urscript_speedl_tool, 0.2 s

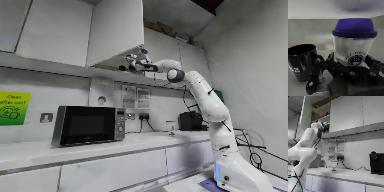R -115 -616 1113, -41 10 91, 91 0 41, 88. Camera 134, 1 -25 97, 100 3 0

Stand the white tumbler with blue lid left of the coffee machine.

speedl(in_tool([0.000, 0.000, 0.000, 0.00, 0.00, 0.00]), a=5)
rq_move(0)
